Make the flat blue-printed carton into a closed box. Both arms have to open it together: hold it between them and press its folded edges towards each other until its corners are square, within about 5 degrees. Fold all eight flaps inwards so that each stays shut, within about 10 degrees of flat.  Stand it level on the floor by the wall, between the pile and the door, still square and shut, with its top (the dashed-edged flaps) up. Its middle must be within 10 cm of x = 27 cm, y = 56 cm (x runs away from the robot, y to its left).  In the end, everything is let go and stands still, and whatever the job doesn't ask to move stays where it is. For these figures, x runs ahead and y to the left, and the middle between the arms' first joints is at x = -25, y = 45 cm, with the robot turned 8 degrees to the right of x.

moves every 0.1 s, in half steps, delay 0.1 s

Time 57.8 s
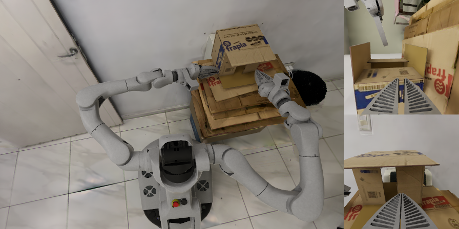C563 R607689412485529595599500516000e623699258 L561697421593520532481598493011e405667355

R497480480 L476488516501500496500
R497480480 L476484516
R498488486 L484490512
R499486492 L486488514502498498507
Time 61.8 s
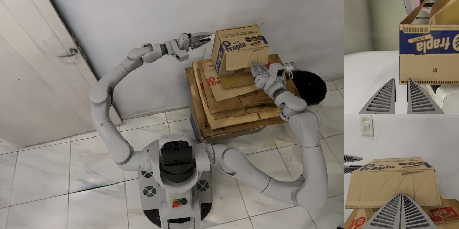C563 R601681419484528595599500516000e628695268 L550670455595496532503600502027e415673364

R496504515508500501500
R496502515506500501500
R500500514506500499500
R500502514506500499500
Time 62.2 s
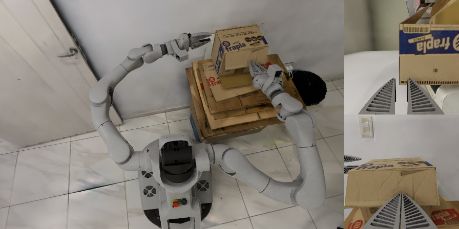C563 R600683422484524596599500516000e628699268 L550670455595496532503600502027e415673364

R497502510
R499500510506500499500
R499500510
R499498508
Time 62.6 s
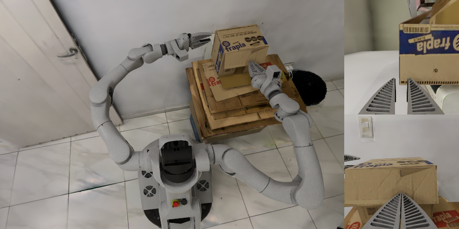C563 R600685424484522596599500516000e628701268 L550670455595496532503600502027e415673364

R501498508
R501498508504500499500
R501498510
R499496508
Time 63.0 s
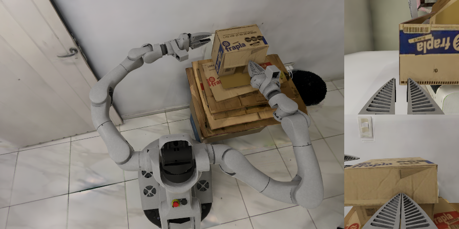C563 R600686425484520597599501516000e628702269 L550670455595496532503600502027e415673364

R499496510504500497500
R499498510
R499498508504500499500
R499498508
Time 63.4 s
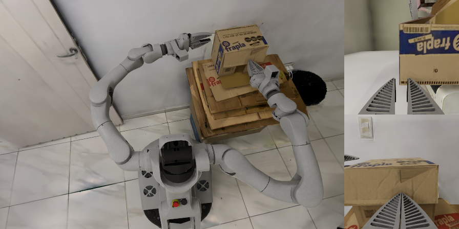C563 R600686427484519597599500517000e629702270 L550670455595496532503600502027e415673364

R499496508504500499500
R499496510
R499496508
R501496506
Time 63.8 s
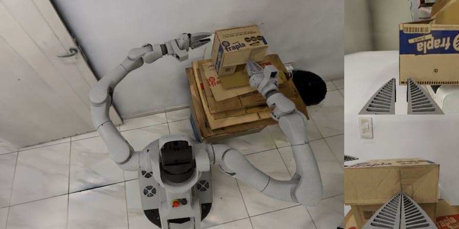C563 R599687428483518597599500517000e629703270 L550670455595496532503600502027e415673364

R503496504
R505496503
R504496501
R502496502
hold
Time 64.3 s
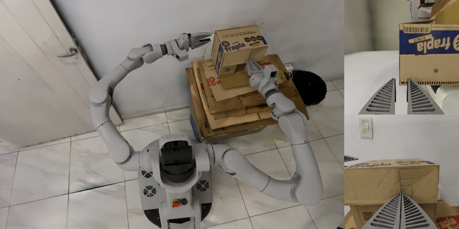C563 R599686428484518597599500517000e629703270 L550670455595496532503600502027e415673364

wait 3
R503500490500500500505 L502500502
R503500477 L507500503
R502498469498500498500 L508500503
R501498467 L508498503
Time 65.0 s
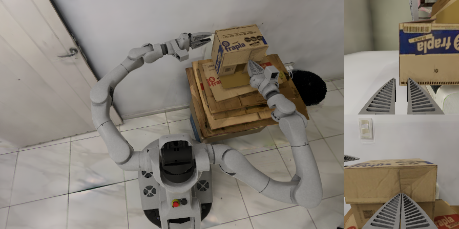C563 R600686426484517597599499516000e628704268 L551670456595496532503600502027e416673364

R499500468496500501500 L508498503
R499500476 L507498503
R497502476496498501500 L507498503
R496500470 L508498503
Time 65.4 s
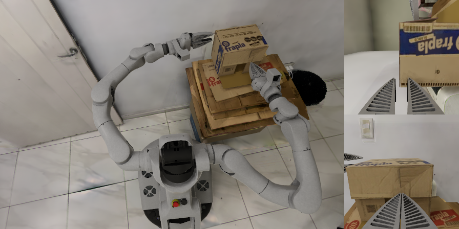C563 R601686421485519597599499516000e626703264 L552670456595496532503600502027e417673365

R499500468496500501500 L509498505
R499498466494500501500 L507498507
R499500466 L507498507
R501504478 L505500505
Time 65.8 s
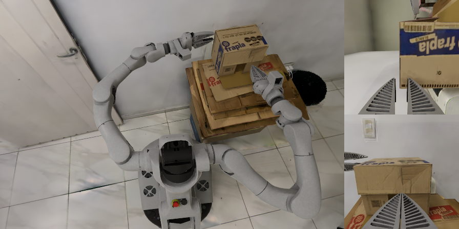C563 R601685414485522596599499516000e624703260 L554670457595496532503600502027e419673365

R499502476496498501500 L507500505
R496500470 L509500505
R499500468496500501500 L511500505
R499498468496500501500 L509500507
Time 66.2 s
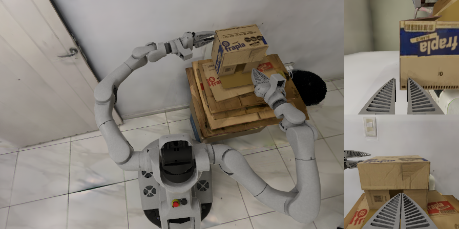C563 R602685409485524596599498516000e622703257 L556670457595496531503600502027e420673366

R497502468 L509500509
R499500476496498503500 L507500507
R497498476 L507500505
R500500472496500501500 L509500507
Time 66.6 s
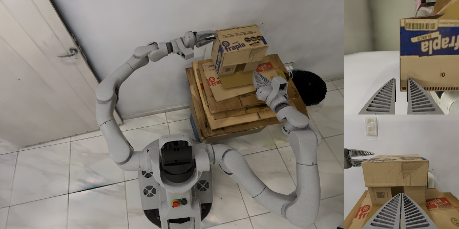C563 R602685405484526595599499516000e620702254 L557669457595496531504600502027e422673366

R499500468496500501500 L509500507
R497502466494498501500 L511502507
R499500466 L511502507
R499500476 L507502505
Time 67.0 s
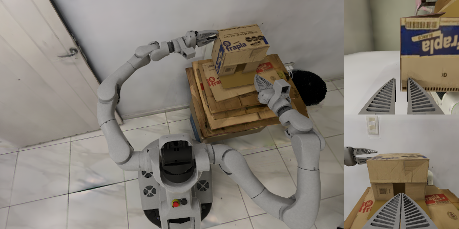C563 R602685399484529595599498517000e618702251 L559669458595496532504600502027e424673367

R499498476498500502500 L507502505
R498498470496500501500 L507502507
R499500468 L509502507
R499502468496498503500 L509502505
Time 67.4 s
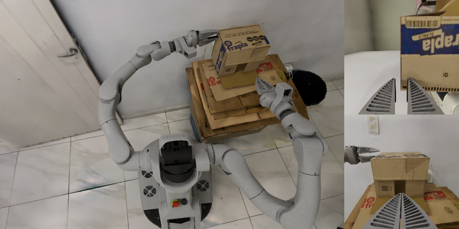C563 R603684394485531594599498516000e616702249 L561669459595496532504600502027e426673368

R499498468496498503500 L510502503
R503498479 L506504501
R501500480496500501500 L506504501
R500500472 L508502503
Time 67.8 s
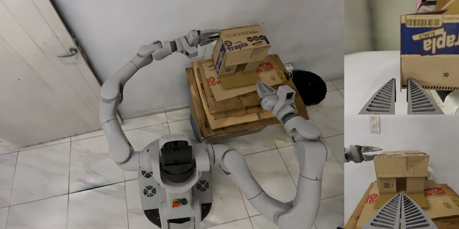C563 R603684389484532593599499517000e615702247 L562669460595496532504600502027e427673368

R501502467496500499500 L511502505
R503498467 L509502505
R504498469496500501500 L509502505
R503500477 L507502503
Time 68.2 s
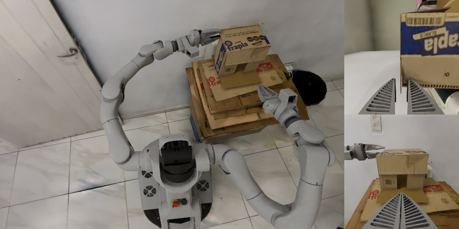C563 R603684384484534593598499517000e613702245 L564669460595496532504600502027e429673369

R501502482 L504504499500500502495
R501500478498500500500 L502504500500500502495
R503498475e481488480 L500504500500500500490
R503500477496500501500e479486479 L500502500500500500490
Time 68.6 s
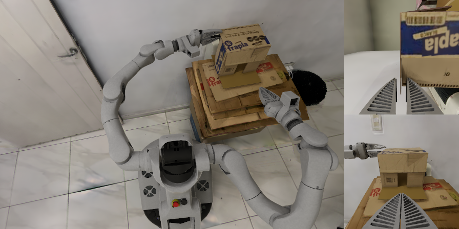C563 R604684380484536592598499517000e611701244 L565669460595496532504600502021e430673369

R501500482 L500502500500500502491
R502502484 L500502502500500502493
R502502484 L500500500500500500495
R500500486498500500500e482488484 L500500500500500500495
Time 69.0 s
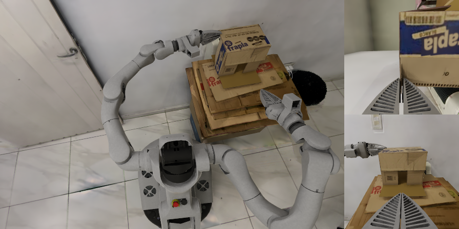C563 R604684377484537591598499517000e609700241 L565669461595496532503600502005e430673369

R500500486e479484483
R500500488
R499500490
R499500490 L500500500500500500505
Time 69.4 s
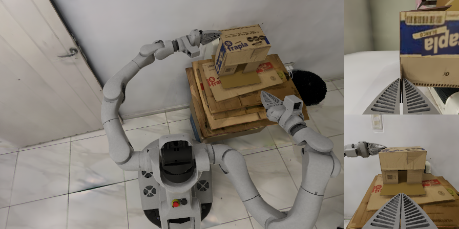C563 R604683374484538591599500517000e606698239 L565669460595496532503600502003e430673369

R499500490498500498500e486488490
R501500490e484486488
R501500490
R499500490
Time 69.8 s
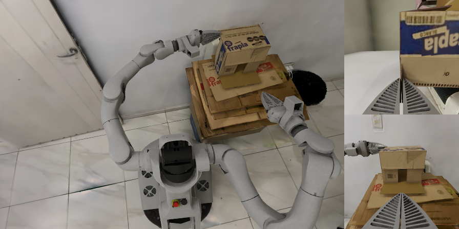C563 R605683373485539591599499517000e604697237 L565669460595496532503600502003e430673369

R499500490
R499500490
R498500488498500500500e487490492
R498500488e484488490
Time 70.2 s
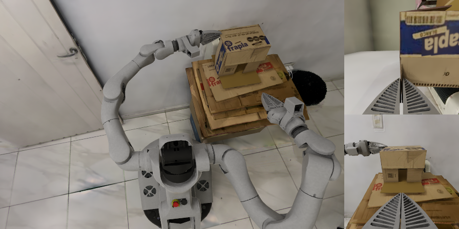C563 R604683371485539591598499517000e603697236 L565669460595496532503600502003e430673369

R501498492
R499498496
hold
hold
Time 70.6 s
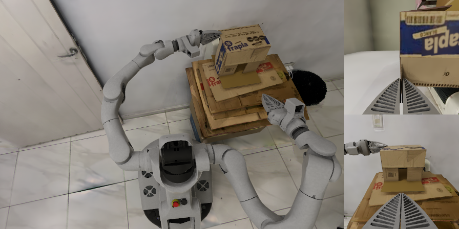C563 R605683370485540591599499517000e601696235 L565669460595496532503600502003e429672369

hold
L504488473508500503500
L507476447519500503500
L502482459515500504500
L500490460515500504500
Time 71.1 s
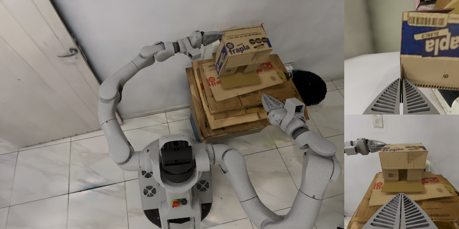C563 R605683370485540591599499517000e601696235 L566666454595495531503600509003e425670367

L504488443521498505500
L506490430525498507500
L507492432527498506500e459500482
L503500461517498504500e475508492
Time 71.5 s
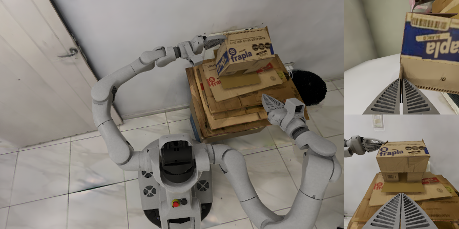C563 R604683370485540591599499517000e601696235 L568662442595492531500597525003e418668363

L503504461517498504500
L507500447527498506500
L506500459519500505500
L506504459517498504500
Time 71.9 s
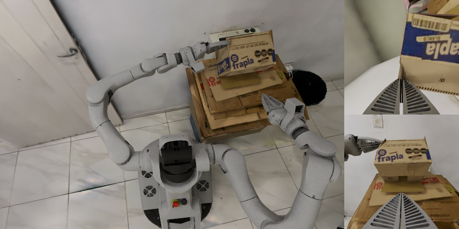C563 R604683370485540591599499517000e601696235 L569660431595490530497592540003e413668360

L508506442523498505500
L508506444519500505500
L507506449519498505500
L508508440525498505500e485514496
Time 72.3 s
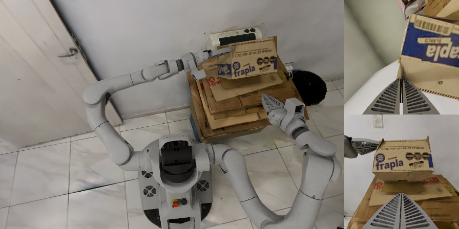C563 R604683370485540591599499517000e601696235 L571661420595489529495586551003e411667359

L506508445521498503500e488516500
L507516447519498503500
L510520440525498505500
L509516450521498503500
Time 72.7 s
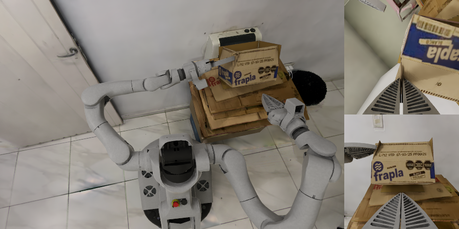C563 R604683370485540591599499517000e601696235 L574664406595488527491574567003e409668358

L507518452521498503500
L508524444527500502500
L508520454520500501500e501518510
L508522456521500503500e506520511
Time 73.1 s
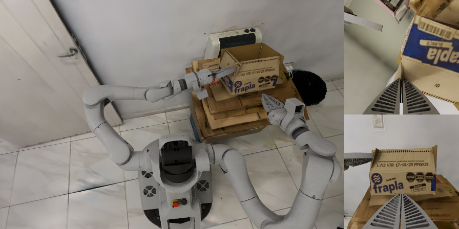C563 R604683370485540591599499517000e601696235 L575669397596486526489563577003e410669359

L511534448527498504500
L507524465516500502500
L506524469519500503500
L507536463533500505500
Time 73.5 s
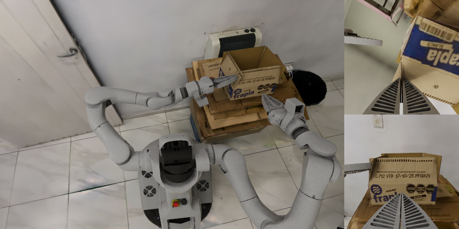C563 R604683370485540591599499517000e601696235 L577675388596485524486548587003e412673362

L507540467537500505500
L505534481535498505500
L503516493518498501528
L500502502504498499528e499512504
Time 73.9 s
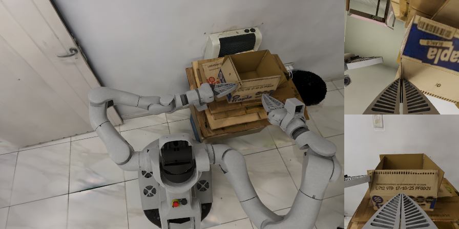C563 R604683370485540591599499517000e601696235 L578682383596483521484527595008e414674364

L498500502500500500516e496512501
hold
hold
hold
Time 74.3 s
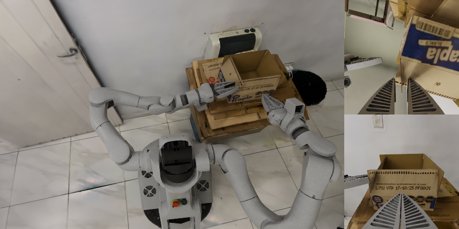C563 R604683370485540591599499517000e601696235 L578682383596483521484526595029e414675364

hold
L481500497500500500507
L469498492500500500507
L467500493
L471498492
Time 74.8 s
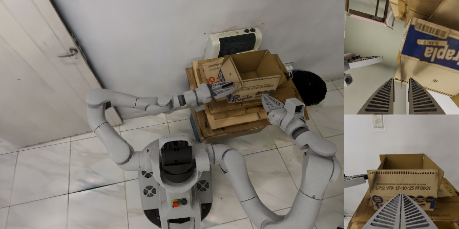C563 R604683370485540591599499517000e601696235 L574682383596483521484527595035e410676362

L477498493
L483498492
L487500494
L489500493
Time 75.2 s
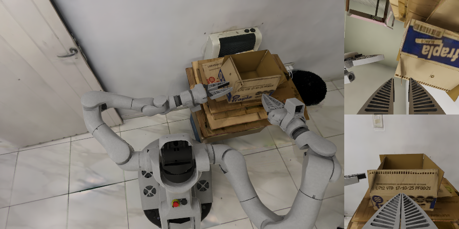C563 R604683370485540591599499517000e601696235 L570682382596483521484527595035e406676359

L489500493
L489500493
L491500493
L493500495
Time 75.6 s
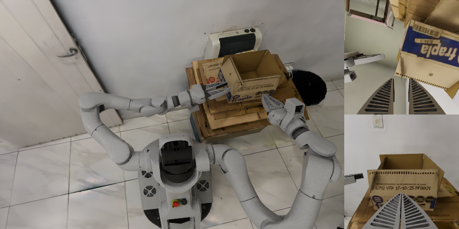C563 R604683370485540591599499517000e601696235 L568682382596483521484527595035e403676357

L495500495
L499500494
L501500496
L501500496
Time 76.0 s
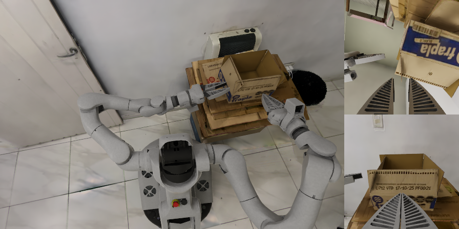C563 R604683370485540591599499517000e601696235 L567682381596483521484527595035e402676357

L501502496
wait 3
R500500512 L494500499498500500500
R497500525498500500500 L488502500496500501500
R494500531 L482502505492498499500
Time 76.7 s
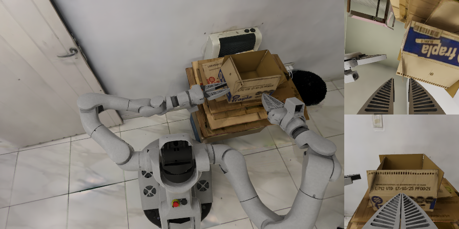C563 R604683372485540590599499517000e602694236 L566682380596483521484527595035e402676356

R494500531496502501500 L482502505492498499500
R496500527 L484500504494500501500
R498500527 L485502506492500501505
R496498529498500498500 L483500507492498499505
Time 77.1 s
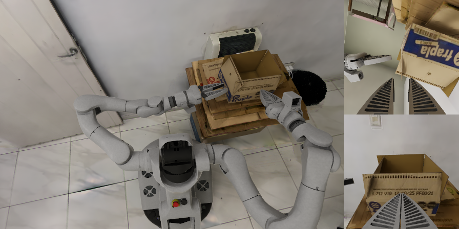C563 R604683377486542590599499516000e603689237 L563682380596485521484531594036e399675353

R494498531 L482500505492498499500
R496498531498502500500 L482502505492498501500
R496498527 L486502504494500501500
R495500525500496500500 L481502507488500500505
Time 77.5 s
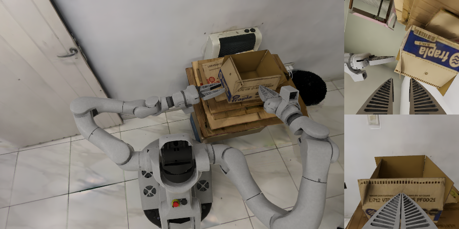C563 R603683383486543589599500515000e605684240 L561683381596486522484536592039e396675350

R494502527500492500500 L473504510480498501505
R496504527500490498500 L471502510480498501500
R496506527500492498500 L475498510484498500505
R496508529500492500500 L479498509484498500505
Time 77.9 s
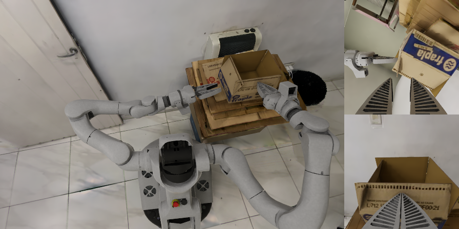C563 R602683387482543588598499520000e609682243 L556684382596489524484547587044e391674345

R496510531500492500500 L483500507484498500500
R494510529500492500500 L483500507486500500500
R495514525500492500500 L485500508486500500505
R497518523500492500500 L484500512484498500505
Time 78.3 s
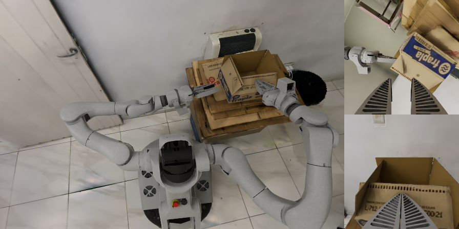C563 R601685393478543587597499525000e613682248 L553685383597493525483556581048e388673340

R495520523500492500500 L483498510484498500500
R495518523500492500500 L485498508486498500500
R497520519500492500500 L487500508484498500505
R498524516500492500500 L487500508482500501505
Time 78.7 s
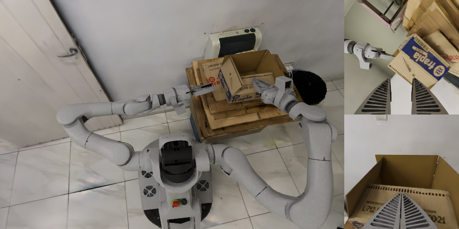C563 R600690397472544586595500531000e617684252 L550685384596497527482566573053e386672336

R496526515502490500500 L485500508482500501500e489504481
R497514510502492500500 L489498510488498502500e490506487
R485498508 L492506511492498501500
R477494507502496500500 L493504511492498499500
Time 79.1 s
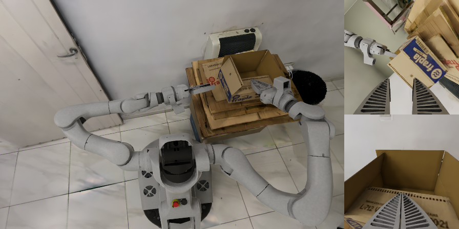C563 R600693399468543584594500535000e619686254 L548685385597499526482572568054e385672334

R469496507502494500500 L493502509492498499500
R469496507502494502500 L495500507494498501500
R469494507502494502500 L495500507494498501500
R475494506 L495500509
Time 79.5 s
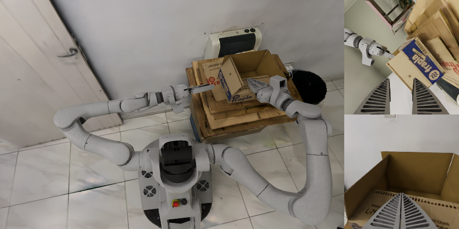C563 R594692400465543584592500539000e620686255 L548686385596501526482575564054e384672333

R475494506504496499500 L495500509494498499505
R471494506504494499500 L493500509494498499505
R469492507502494502500 L493500507494500501500
R469492507502494502500 L495498507494500501500
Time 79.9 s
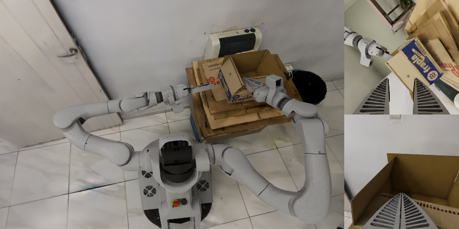C563 R589691401462541583591499542000e621686256 L547686386596502527482577561058e384672332

R469494507502494500500 L495496507494498499500
R473496506 L495498507
R476492501 L495498507494498501505
R473488498 L495500507492498501505
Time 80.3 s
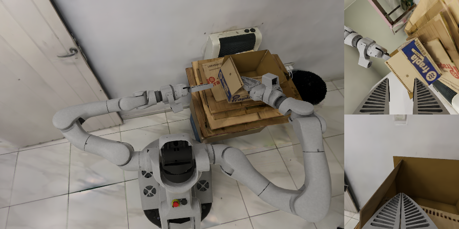C563 R583689402460540582590499544000e622685258 L546686386596503527482579558060e384672332

R475490495e503498504 L493500509492498501500
R477492495e503498504 L493500509490498499500
R473490494 L493500509492498499500
R473490494 L493500509492500501500
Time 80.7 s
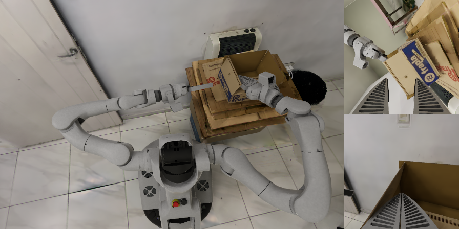C563 R578687401460540582590499544000e622684258 L546686387596504527481582554062e384671331

R475492495 L493500509490500501500
R477492495 L493500509492498501500
R477500493 L493502509492498501506
R475506493 L493500509488498500506
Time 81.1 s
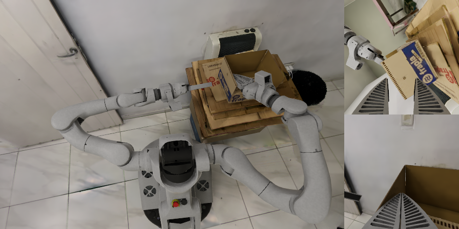C563 R573684400459540582589499545000e621682258 L545687388596507526481585549064e384671330

R473506494 L493500509488498500500
R473504494 L491500509488498502500
R471502496 L491502509488498502500
R479502497 L493500509492498501500
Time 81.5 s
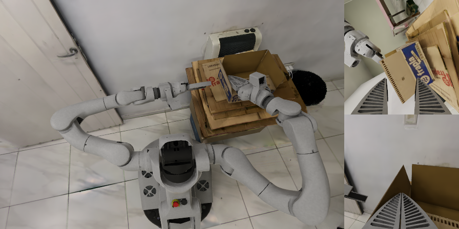C563 R567685398460540582590499544000e620681257 L544687388596509526480589542067e384670330

R481508497 L493500509490498499505
R477512497 L493500509488498500505
R475514495 L492502511486498502500
R475512495 L492500511486500502500
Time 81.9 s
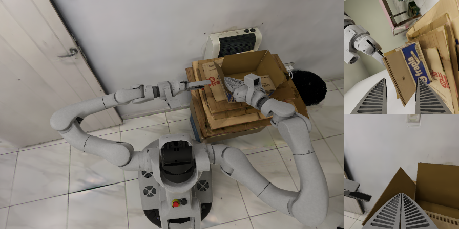C563 R563687398460541582590499544000e620680256 L543688390596511525480592535071e384669329

R479510497 L495500507490500499500
R496494499 L497500507492498499505
R510478501 L495502507490498501505
R514474502 L495502507490498501500
